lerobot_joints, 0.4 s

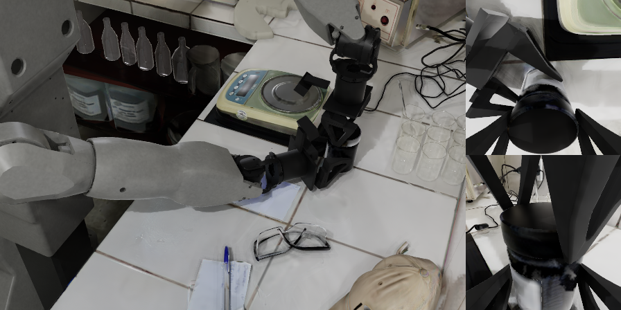R joints -18 5 52 49 -12 20 3, 563 301 38, 65 76 -7, 76 -65 1, 65. L joints 50 54 -75 -86 -52 -54 56, 563 308 91, 0 1 -100, 4 100 1, 64. Torso joints -97. Base. Head 0 59. Camera 728 -557 859, -30 65 -70, 90 43 0
{"right_j1.pos": -18.5, "right_j2.pos": 5.3, "right_j3.pos": 52.2, "right_j4.pos": 49.5, "right_j5.pos": -11.7, "right_j6.pos": 20.0, "right_j7.pos": 3.0, "right_grip.pos": 72, "left_j1.pos": 49.8, "left_j2.pos": 54.0, "left_j3.pos": -75.4, "left_j4.pos": -86.5, "left_j5.pos": -51.7, "left_j6.pos": -53.6, "left_j7.pos": 55.6, "left_grip.pos": 71, "t1.pos": -97.2, "forward.pos": 0.0, "left.pos": 0.0, "turn_left.pos": 0.0, "pan.pos": 0.0, "tilt.pos": 59.3}

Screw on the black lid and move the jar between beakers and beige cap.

{"right_j1.pos": -18.3, "right_j2.pos": 5.3, "right_j3.pos": 52.3, "right_j4.pos": 49.1, "right_j5.pos": -11.7, "right_j6.pos": 19.9, "right_j7.pos": 3.2, "right_grip.pos": 100, "left_j1.pos": 50.1, "left_j2.pos": 53.9, "left_j3.pos": -75.2, "left_j4.pos": -86.3, "left_j5.pos": -51.0, "left_j6.pos": -53.6, "left_j7.pos": 56.3, "left_grip.pos": 60, "t1.pos": -97.2, "forward.pos": -0.1, "left.pos": 0.0, "turn_left.pos": 0.0, "pan.pos": 0.0, "tilt.pos": 59.4}
